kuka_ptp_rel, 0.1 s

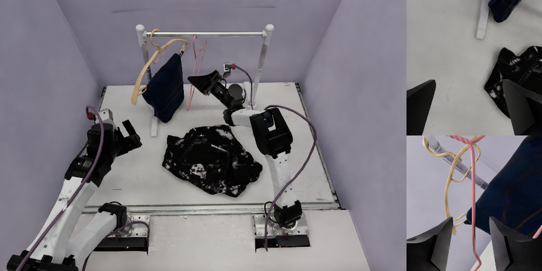R joints 21 133 86 68 -27 72, 527 30 283, 60 73 33, 58 -10 -81, 50. L joints -11 44 44 -32 -12 -21, 263 281 233, 83 7 -55, 24 -94 24, 93. Camera -164 -16 933, 54 0 -84, -1 -100 -1

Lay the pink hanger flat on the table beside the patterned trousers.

R: PTP_REL {A1 -0.02, A2 -0.02, A3 -0.01, A4 0.05, A5 -0.09, A6 -0.04}
R: GRIP(50.0)
